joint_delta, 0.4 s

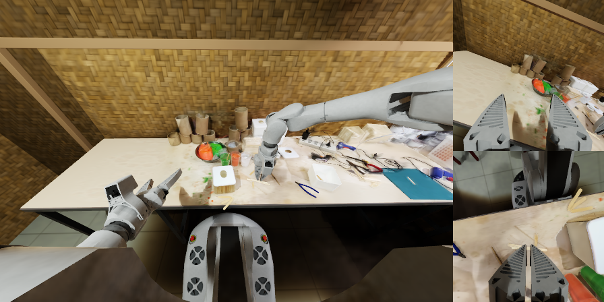R joints 26 -45 -122 -99 -14 23 59, 321 -166 63, 1 0 -100, 17 98 0, 9. L joints 141 -18 -10 -166 -17 32 -10, 211 265 221, 92 1 -39, 15 -94 32, 119. Base. Camera -107 22 637, 75 -1 -66, 0 -100 1

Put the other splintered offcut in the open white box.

R464546500528500469487508 L500500500500500500500501 B500500500
